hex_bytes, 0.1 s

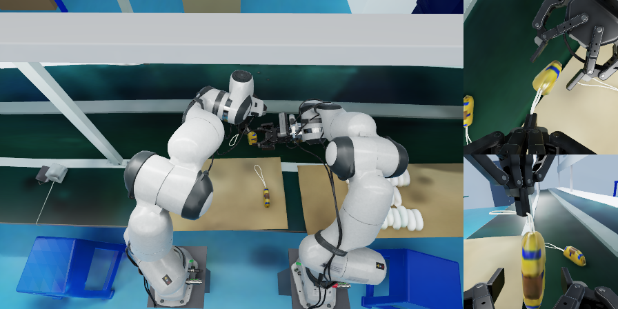R 80 1109 652, -97 22 1, 3 8 100, 71. L 19 1037 644, 0 100 0, 58 0 -81, 2. Camera 1248, -2 89 45, 100 2 0

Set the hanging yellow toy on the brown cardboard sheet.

8008008008067FE7FA335800800800800800800FFD
